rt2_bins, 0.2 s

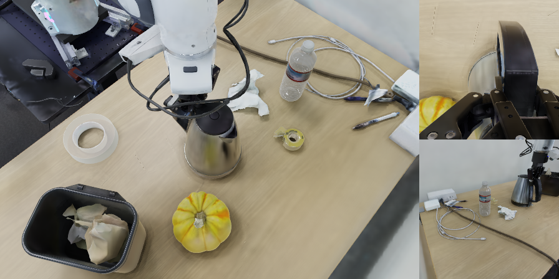R 556 -58 158, 0 -1 -100, 1 100 -1, 31. Camera 825 -312 743, -30 34 -89, 75 66 0

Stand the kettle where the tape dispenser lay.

0 128 128 128 128 128 128 255
